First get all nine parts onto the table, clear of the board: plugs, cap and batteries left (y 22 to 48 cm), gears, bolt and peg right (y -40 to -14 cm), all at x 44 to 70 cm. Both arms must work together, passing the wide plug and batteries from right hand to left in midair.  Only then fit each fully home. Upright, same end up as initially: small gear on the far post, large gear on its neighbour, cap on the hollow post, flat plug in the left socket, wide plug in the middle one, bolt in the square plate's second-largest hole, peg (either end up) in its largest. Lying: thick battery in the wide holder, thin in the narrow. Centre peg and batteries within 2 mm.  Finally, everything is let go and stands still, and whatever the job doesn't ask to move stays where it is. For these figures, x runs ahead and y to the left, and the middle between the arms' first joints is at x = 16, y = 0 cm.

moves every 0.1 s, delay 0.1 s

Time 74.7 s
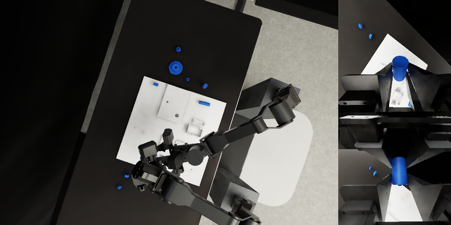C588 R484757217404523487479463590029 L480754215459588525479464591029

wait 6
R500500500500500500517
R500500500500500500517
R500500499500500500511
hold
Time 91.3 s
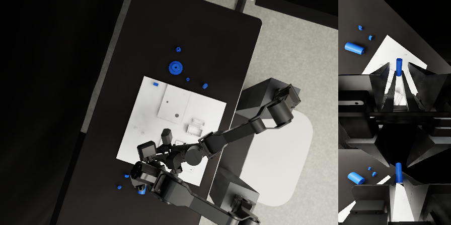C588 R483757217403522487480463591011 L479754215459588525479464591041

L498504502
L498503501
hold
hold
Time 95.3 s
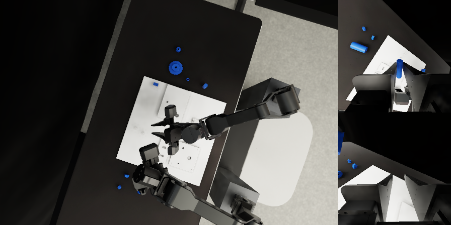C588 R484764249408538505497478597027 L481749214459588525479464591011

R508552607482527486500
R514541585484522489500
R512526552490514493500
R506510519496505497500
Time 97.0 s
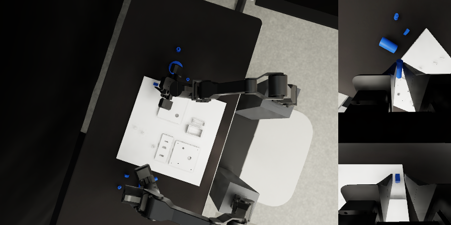C588 R488784291423559526531499595027 L483777183489599508462489592011

L530542451499496480490
L514516480500499491490
L503504497
hold
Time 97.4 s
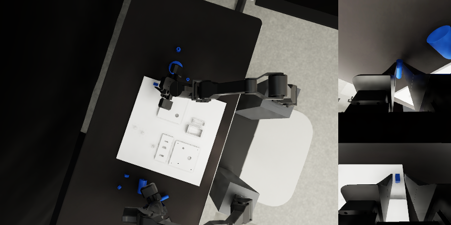C588 R488784291423559526531499595027 L493792166513599505457501590011

hold
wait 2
L500505500
L501509501
L501509501
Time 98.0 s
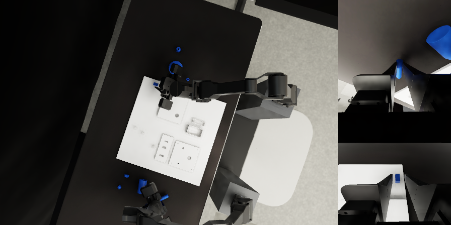C588 R488784291423559526531499595027 L493793166513599505457501590011

L501507500
L500504499
L500502500
L500501500500500500514
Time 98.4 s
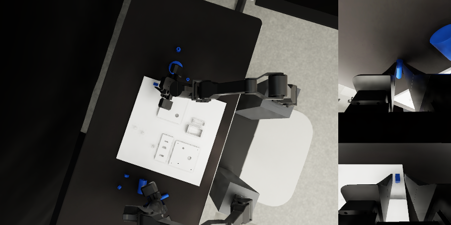C588 R488784291423559526531499595027 L493795166513599505457501590011

L500501500500500500513
L500501500500500500512
hold
hold
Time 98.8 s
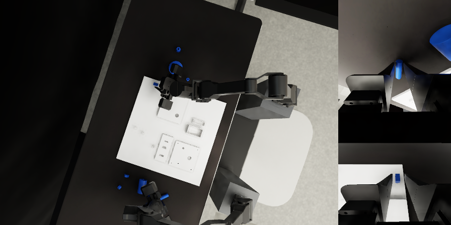C588 R488784291423559526531499595027 L493795166513599505457501590022

hold
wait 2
L500492500
L501484500
L499478508501500503513
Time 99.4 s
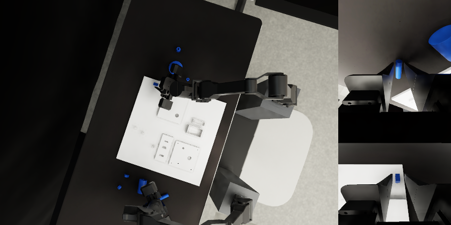C588 R488784291423559526531499595027 L492794166512599505457501590023

L497475516502501506513
L497484513502501504506
L499495505
L500500499
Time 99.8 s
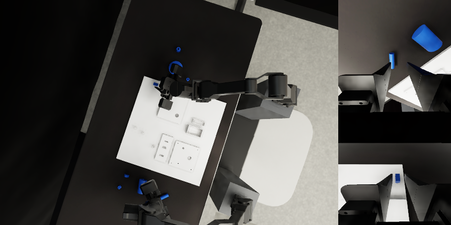C588 R488784291423559526531499595027 L492786170508599507458497591035

hold
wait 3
R500506500
R500511499
R500513499
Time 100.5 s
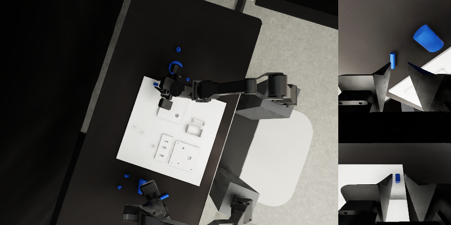C588 R488785291423559526531499595027 L492786170508599507458497591036

R500512499
R500509500
R500507500
R500504500
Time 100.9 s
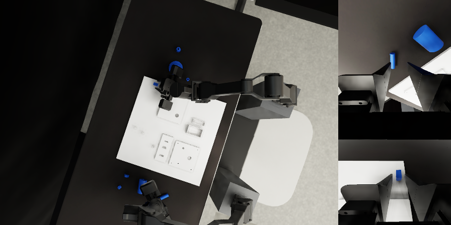C588 R488789291423559525531499595027 L492786170508599507458497591036

R500502500
R500501500500500500479
R500501500500500500479
R500502499500500500492
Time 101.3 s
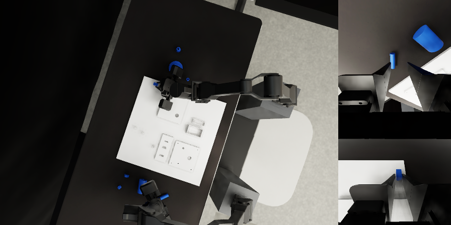C588 R488790291423559525531499595012 L492786170508599507458497591036

hold
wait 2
R500499500
R500497500
R500495500
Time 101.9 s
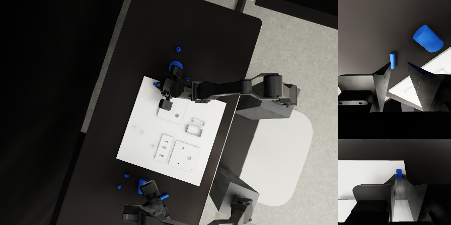C588 R488790291423559525531499595009 L492786170508599507458497591036

R500493500
R499484492501498502500
R498477484502496503500
R499483487502497502500
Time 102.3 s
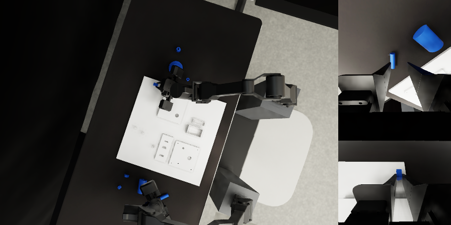C588 R488786289422558524529499596009 L492786170508599507458497591036

R500494496
hold
hold
hold
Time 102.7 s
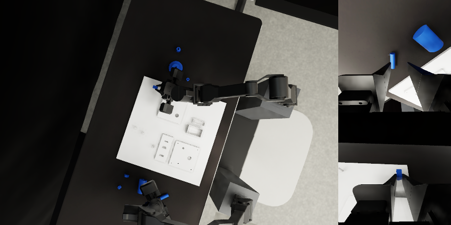C588 R488783286421557524527498596009 L492786170508599507458497591036

hold
L493491511500501505500
L475465541501503517500
L464433577505506530500
L470408599511508536500
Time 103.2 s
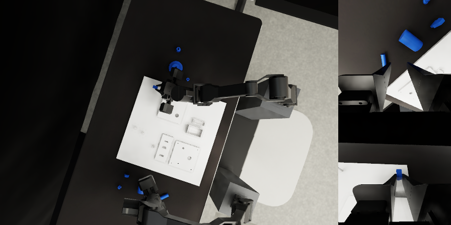C588 R488783286421557524527498596009 L486778181494599508462490592036

L488405596515508532500
L501431567513505521500
L503470528506502509500
L501496504
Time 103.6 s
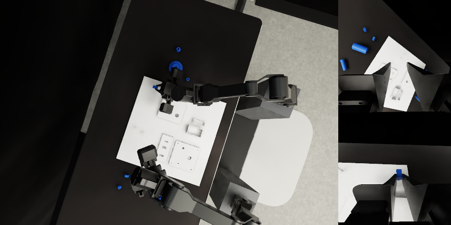C588 R488783286421557524527498596009 L480747213459588526479464591036

L499501498
hold
hold
hold
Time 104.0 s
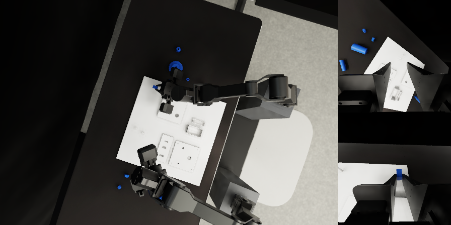C588 R488783286421557524527498596009 L480747213459587525479464591036

hold
R494494487502496503500
R482477448509485509500
R473458400518474516500
R479443366522467522500
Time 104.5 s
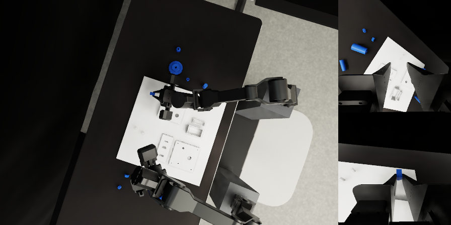C588 R483778273414549517515492599009 L480747213459587525479464591036

R495440357521468524500
R510446376517474522500
R514464418510484516500
R507485468504494507500
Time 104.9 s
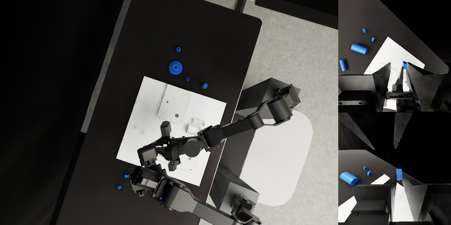C588 R482757221403519487480465592009 L480747213459587525479464591036

R500497495
R499500501
R499500501
hold
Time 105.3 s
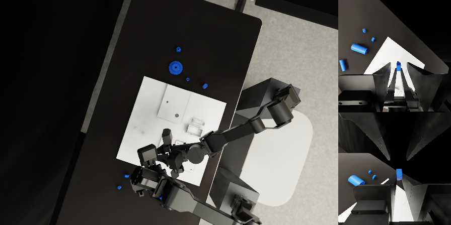C588 R483755217403516484479463590009 L480747213459587525479464591036

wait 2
L500504501
L499506503
L499507502
L499505502
L499505502
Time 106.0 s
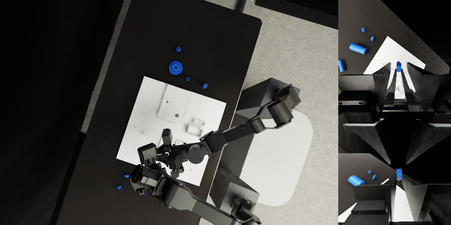C588 R483754217403516484479463591009 L480749214459588525479464591036

L498505502
L498505502
L499505502
L500504502
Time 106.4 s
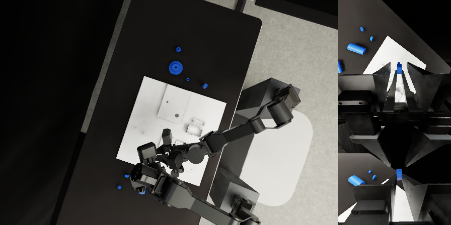C588 R483754217403516484479463591009 L479751214459588525479464591036

L499504502
L499505501
L499504502
L499503501
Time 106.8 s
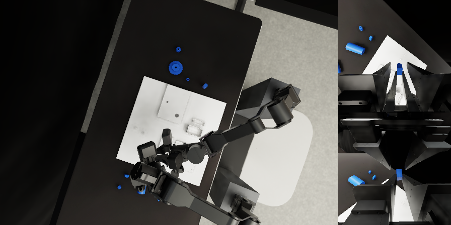C588 R483754217403516484479463591009 L479753215459588525479464591036

L499504501
L498504502
L498503501
L499502501
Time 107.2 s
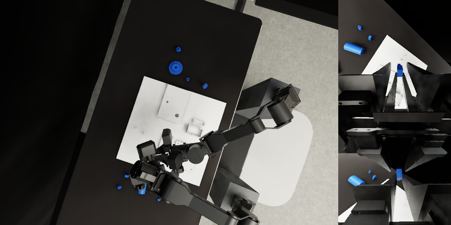C588 R483754217403516484479463591009 L478754216459588525479464591036

hold
L500500500501500499470
L501500500501500499470
L500499500500500500484
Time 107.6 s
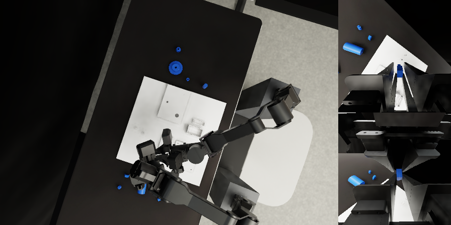C588 R483754217403516484479463590009 L478755216459588525479464591016

hold
hold
hold
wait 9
R501500499500500500516
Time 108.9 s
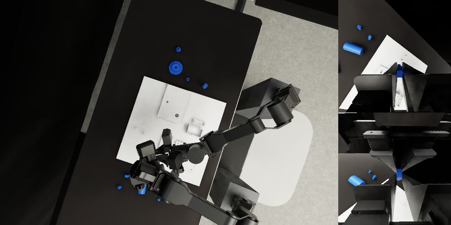C588 R483754217403516484479463590009 L478754216459588525479464591009

R501500499500500500516
R500501500500500500512
hold
hold
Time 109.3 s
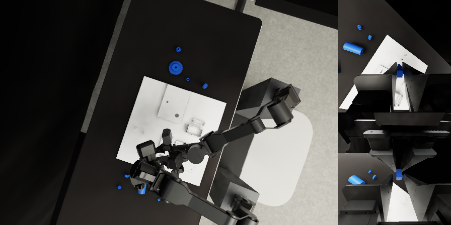C588 R483754217403516484479463590024 L478755216459588525479464591009

hold
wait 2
R509494501 L503493498
R518488503 L506487496
R523485503500500500511 L508483495
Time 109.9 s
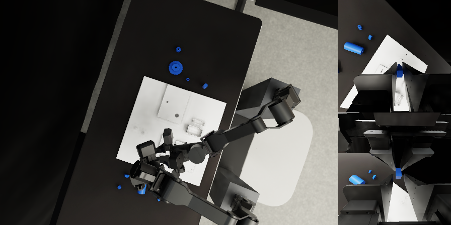C588 R485753217403516484479463590024 L479753215460588525479464591009

R522484503500500500511 L508483495
R513491502500500500506 L505490496
R505497501 L502497499
hold
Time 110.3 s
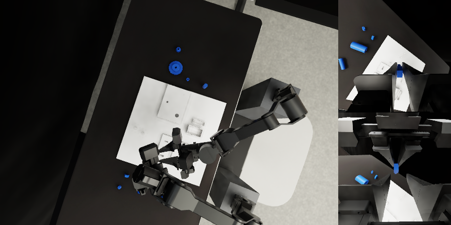C588 R492748218403516484479463590036 L481748214459588525479464591009

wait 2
R498502507500501499500
R492509524500504496500
R485517547499507493500
R481524570497511491500
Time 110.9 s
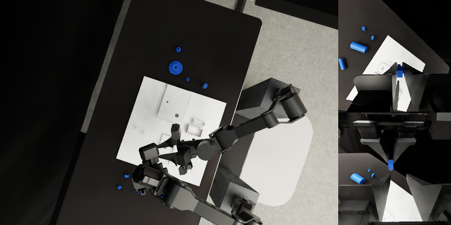C588 R490750225403519488482463591036 L481748214459588525479464591009

R483530590495514488500
R490535604494517486500
R500539613492519485500
R511540617490520485500
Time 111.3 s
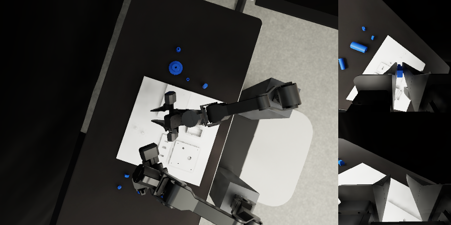C588 R484763262407536507496472596036 L481748214459588525479464591009

R523539615487521486500
R534537608486521487500
R541535596486521489500
R543529580487519491500
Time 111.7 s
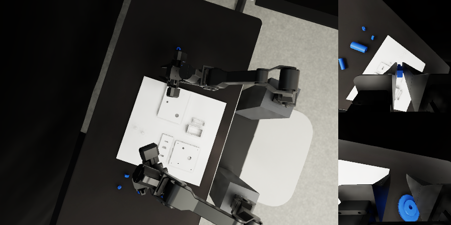C588 R494778307421555525522487597036 L481748214459588525479464591009

R540524562488516493500
R533518545490512495500
R520510525494507498500
R508504509498503499500
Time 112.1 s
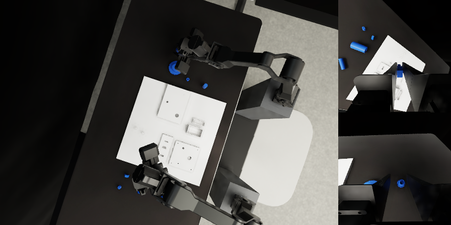C588 R509787331432566532541498591036 L481748214459588525479464591009

hold
hold
hold
hold
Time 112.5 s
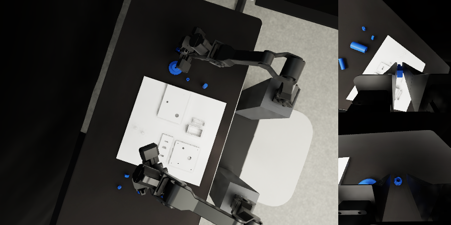C588 R510787331433567532542499591036 L481748214459588525479464591009

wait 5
L498514491497501496500
L496551467489501486500
L501589439482502474500
L515604423481503466500
L527591428486503466500
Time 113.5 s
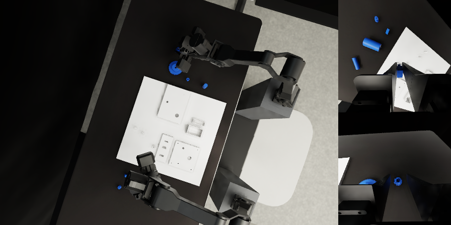C588 R510787331433567532542499591036 L482771198483598511474484595009

L525557452492502476500
L513523480497501489500
L503504497
hold
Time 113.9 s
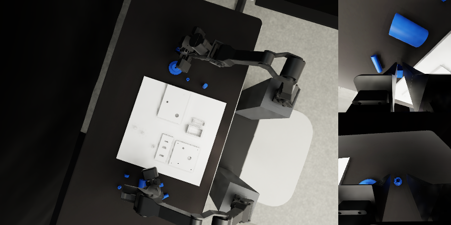C588 R510787331433567532542499591036 L490791181511599502475501597009

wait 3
L499504499
L500510499
L500510500
L500508500
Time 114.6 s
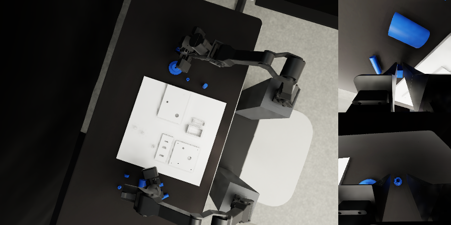C588 R510787331433567532542499591036 L490792181510599502475501597009

L500504500
L501502500
L500501500500500500513
L500501500500500500513
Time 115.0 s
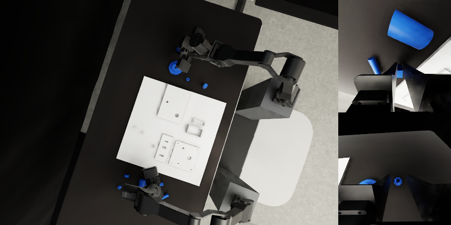C588 R510787331433567532542499591036 L490794181510599502475501597010

L500501500500500500509
hold
hold
hold
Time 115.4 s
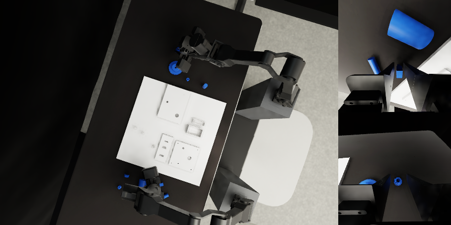C588 R510787331433567532542499591036 L490794181510599502475501597020

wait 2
L500488500
L501477500
L502472493498497507514
L505474486496494513514
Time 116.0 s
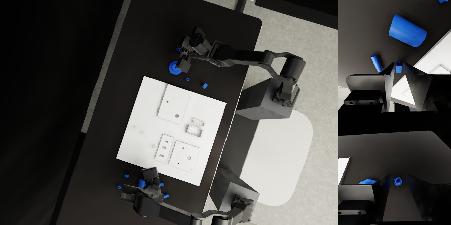C588 R510787331433567532542499591036 L490789181509600502475501597025

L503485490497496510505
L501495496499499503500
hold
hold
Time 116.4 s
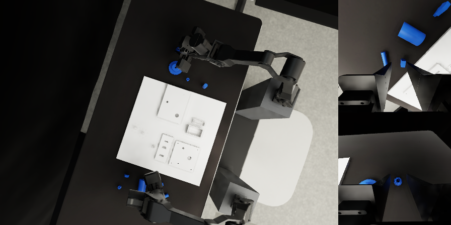C588 R510787331433567532542499591036 L491783177499600498470502595033

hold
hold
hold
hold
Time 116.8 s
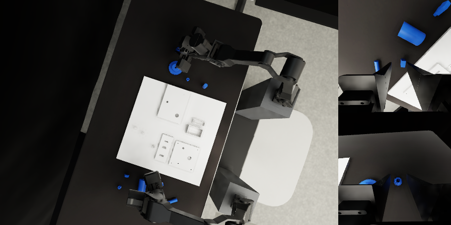C588 R510787331433567532542499591036 L491783177499600498470502595033

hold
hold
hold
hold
